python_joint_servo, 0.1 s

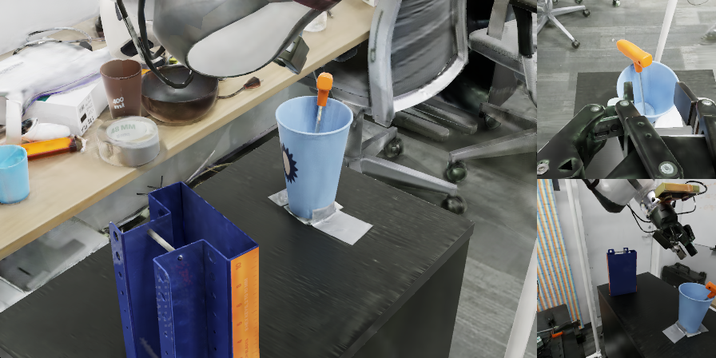R joints 34 5 -23 -122 -49 107 -55, 535 -75 229, 3 -76 -65, -100 -1 -3, 42. Camera 35 530 614, 53 -62 -57, -76 -65 0
arm.servo_j([0.591, 0.085, -0.393, -2.123, -0.862, 1.874, -0.961])
arm.gripper.move(0.042)

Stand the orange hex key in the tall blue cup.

arm.servo_j([0.593, 0.079, -0.386, -2.114, -0.827, 1.842, -0.994])
